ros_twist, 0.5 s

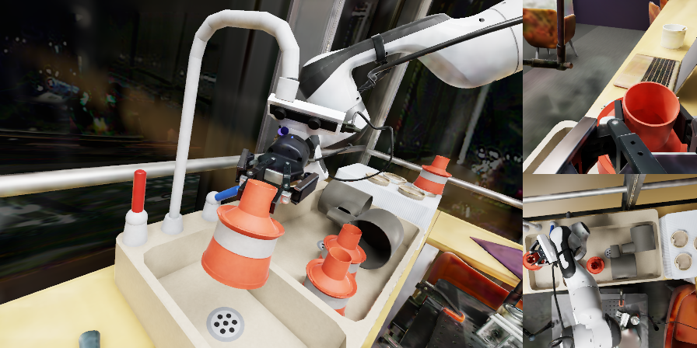R 537 326 270, -44 86 -26, 89 46 0, 47. Camera 313 576 428, 64 -69 -34, -66 -72 23

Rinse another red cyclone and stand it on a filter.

twist: {linear: {x: 0.001, y: 0.000, z: 0.000}, angular: {x: 0.00, y: 0.00, z: 0.00}}
gripper: {position: 0.006}
